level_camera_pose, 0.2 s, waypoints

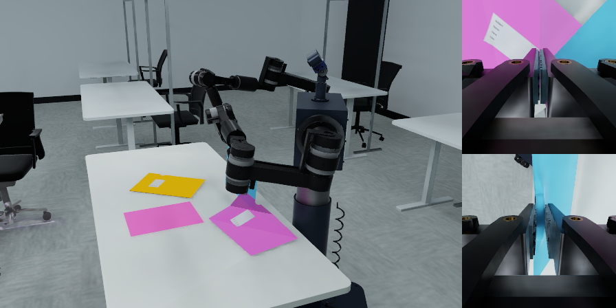R 20 604 1739, 34 92 17, -83 38 -40, 8. L 55 732 1551, 17 98 1, 39 -8 92, 0. Base. Head 0 36. Camera 860, 0 34 94, 100 0 0
R505651685534592517417538460008 L514683638517598501539492592000 B500500500 E500500

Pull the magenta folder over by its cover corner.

R505651685534593516417538460005 L515683636517599500543493590000 B509482522
